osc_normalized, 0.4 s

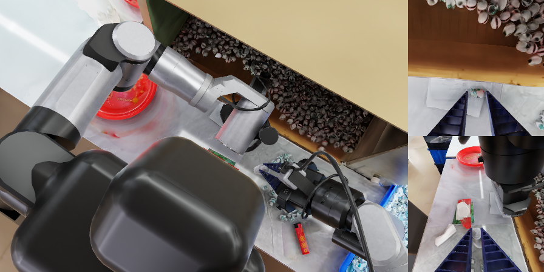R 258 -102 122, 1 83 -55, 100 -1 0, 16. L 352 -2 19, 27 4 -96, 14 -99 0, 31. Camera 87 -45 1139, 15 10 -98, 54 -84 0

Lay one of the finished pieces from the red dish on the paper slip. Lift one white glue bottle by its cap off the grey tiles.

[0.000, 0.000, 0.000, 0.000, 0.000, 0.000, 0.82, -0.031, 0.008, 0.094, 0.003, -0.012, -0.012, 0.20]
